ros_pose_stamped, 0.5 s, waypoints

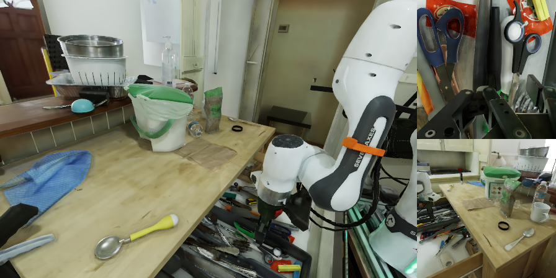R 392 65 -129, 1 0 -100, 25 97 0, 43. Camera 465 538 423, 22 -87 -45, -96 -27 6
pose: {position: {x: 0.3918, y: 0.0646, z: -0.1295}, orientation: {x: 0.128, y: 0.992, z: -0.001, w: 0.003}}
gripper: {position: 0.0425}

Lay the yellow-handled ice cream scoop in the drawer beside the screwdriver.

pose: {position: {x: 0.4174, y: 0.0841, z: 0.0243}, orientation: {x: 0.052, y: 0.999, z: 0.001, w: -0.001}}
gripper: {position: 0.0422}
